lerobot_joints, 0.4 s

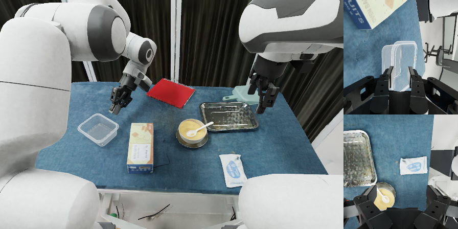R joints 0 -39 -1 -154 0 114 45, 329 -254 293, -2 0 -100, -100 1 2, 85. L joints -7 44 -4 -89 19 80 59, 482 241 96, -70 42 -58, -49 30 82, 26. Camera -129 4 686, 71 -1 -71, 1 -100 2
{"right_j1.pos": 0.1, "right_j2.pos": -39.5, "right_j3.pos": -0.9, "right_j4.pos": -154.3, "right_j5.pos": -0.4, "right_j6.pos": 113.6, "right_j7.pos": 45.3, "right_grip.pos": 100, "left_j1.pos": -7.0, "left_j2.pos": 43.8, "left_j3.pos": -3.8, "left_j4.pos": -88.9, "left_j5.pos": 19.0, "left_j6.pos": 79.6, "left_j7.pos": 58.9, "left_grip.pos": 30}

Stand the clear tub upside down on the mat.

{"right_j1.pos": 0.1, "right_j2.pos": -39.5, "right_j3.pos": -0.9, "right_j4.pos": -154.3, "right_j5.pos": -0.4, "right_j6.pos": 113.6, "right_j7.pos": 45.3, "right_grip.pos": 100, "left_j1.pos": -6.8, "left_j2.pos": 46.7, "left_j3.pos": -3.4, "left_j4.pos": -85.2, "left_j5.pos": 19.8, "left_j6.pos": 78.7, "left_j7.pos": 60.3, "left_grip.pos": 30}
